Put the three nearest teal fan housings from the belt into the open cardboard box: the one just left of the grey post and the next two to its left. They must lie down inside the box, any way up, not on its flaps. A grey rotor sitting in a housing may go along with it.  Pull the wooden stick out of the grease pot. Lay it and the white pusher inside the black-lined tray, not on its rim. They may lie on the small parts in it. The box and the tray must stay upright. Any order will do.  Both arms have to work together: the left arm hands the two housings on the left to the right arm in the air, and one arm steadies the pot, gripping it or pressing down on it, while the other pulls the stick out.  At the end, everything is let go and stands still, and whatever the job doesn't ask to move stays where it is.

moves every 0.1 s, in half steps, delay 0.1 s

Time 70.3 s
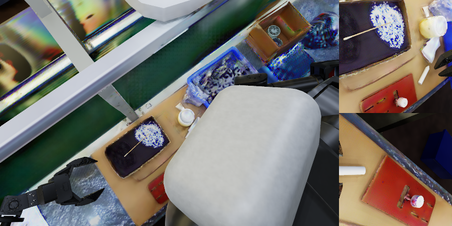C578 R536701252474571435407499537034e634623298 L444675232570567524533500406093e427584154

R486544475
R492536481
R494530491
R496522492
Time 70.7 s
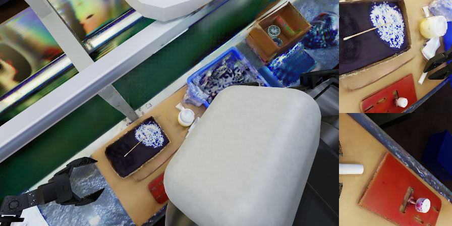C578 R534709248474571434407500536034e630630294 L444675232570567524533500406093e427584154

R498512496
R498504499
hold
hold
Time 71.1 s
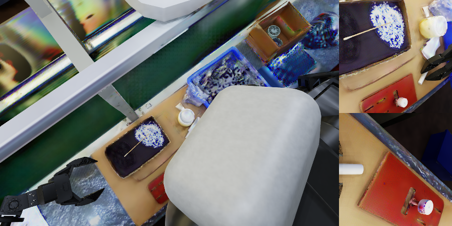C578 R533711247474570434407500536034e630631293 L444675232570567524533500406093e427584154

R499502502500500500473
R499502502500500500473
R500500500500500500480
R500500500500500500493
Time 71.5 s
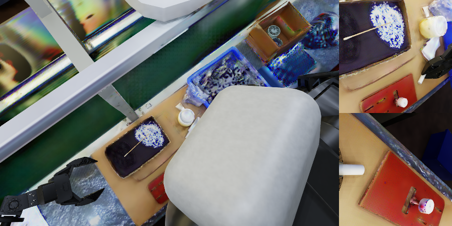C578 R533711247474571434407500536014e629631293 L444675232570567524533500406093e427584154

R500500500500500500493
R500500500500500500493
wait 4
R498486503500502500490
R496470505500504500490
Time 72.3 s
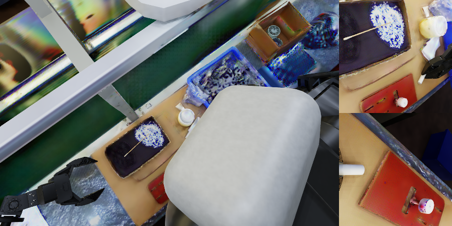C578 R533711247474571434407500536014e630631293 L444675232570567524533500406093e427584154

R476438512500512500490
R460414517500516500490
R414430511500518503490
R379464504500520503490
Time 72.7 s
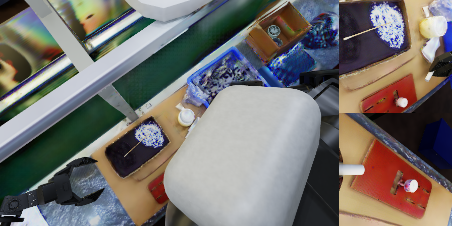C578 R529700249470571436410500543014e631629294 L444675232570567524533500406093e427584154

R357480498499520504490e397596458
R356488499499518502490e383584460
R357492498499518502490
R357492500500518503490
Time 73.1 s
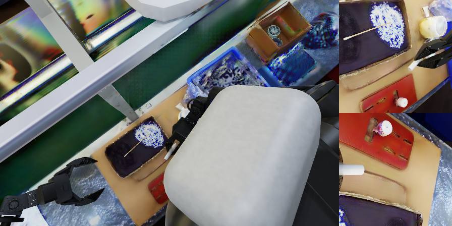C578 R499696250460571442418500558014e610647286 L444675232570567524533500406093e427584154

R380506500500514500490
R399520502500512500490
R434536505500506500490
R459542504
